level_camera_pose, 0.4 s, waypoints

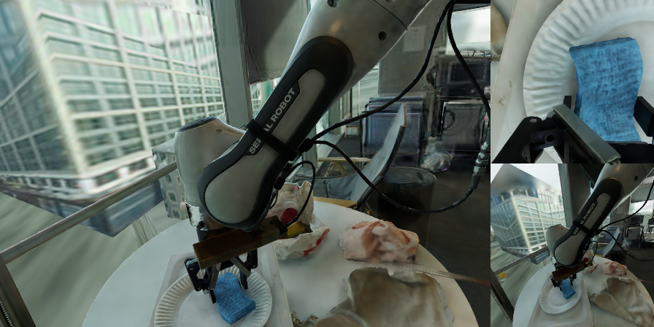R -85 429 463, 1 100 1, -91 1 -41, 61. Camera 602, -4 33 94, 99 12 0
R479607366501600501409501459061

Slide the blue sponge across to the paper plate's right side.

R478608366500600500409500459062
